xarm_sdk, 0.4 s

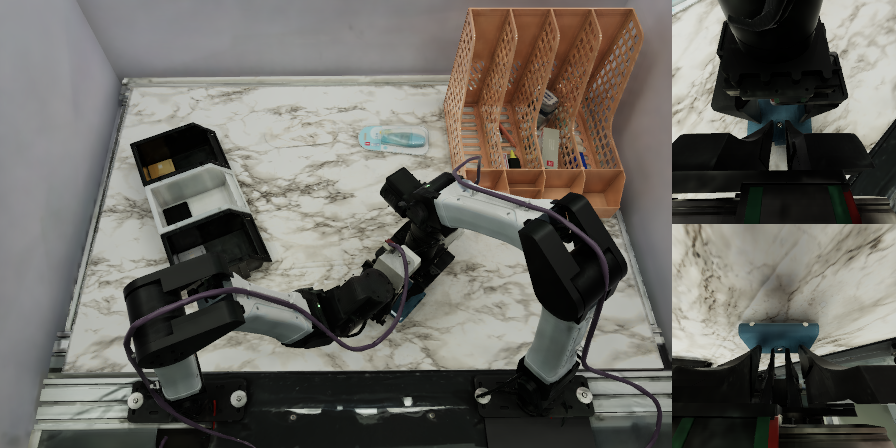R 211 -79 34, -9 9 -99, -69 -72 0, 61. L 196 -63 40, 61 -61 -50, -70 -71 0, 19. Camera -170 43 955, 49 0 -87, -1 -100 0
right.set_servo_cartesian([210.6, -78.7, 33.7, -179.9, 7.7, -44.0])
right.set_gripper_position(593)
left.set_servo_cartesian([195.6, -62.7, 40.4, 179.7, -59.8, -44.4])
left.set_gripper_position(188)

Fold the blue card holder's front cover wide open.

right.set_servo_cartesian([210.7, -78.3, 21.7, -181.0, 8.0, -44.2])
right.set_gripper_position(588)
left.set_servo_cartesian([194.5, -62.4, 50.9, 180.4, -66.9, -43.9])
left.set_gripper_position(0)
